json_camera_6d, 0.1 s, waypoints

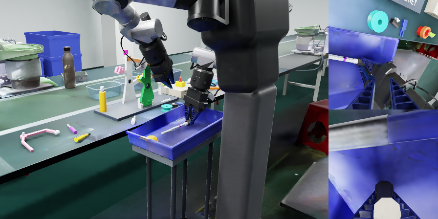R 110 54 1334, -20 93 32, 63 37 -69, 24. L 30 -104 1285, 33 63 70, 32 -78 54, 25. Camera 473, 1 -94 -33
{"right": {"position": [0.110, 0.054, 1.334], "rotation": [0.753, -0.062, 0.655, 0.627, 0.369, -0.686], "gripper": 0.024}, "left": {"position": [0.030, -0.104, 1.285], "rotation": [-0.887, -0.042, 0.461, 0.319, -0.776, 0.543], "gripper": 0.025}}

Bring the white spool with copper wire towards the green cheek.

{"right": {"position": [0.111, 0.060, 1.335], "rotation": [0.748, -0.065, 0.660, 0.633, 0.367, -0.681], "gripper": 0.000}, "left": {"position": [0.031, -0.104, 1.285], "rotation": [-0.887, -0.045, 0.460, 0.321, -0.777, 0.542], "gripper": 0.025}}
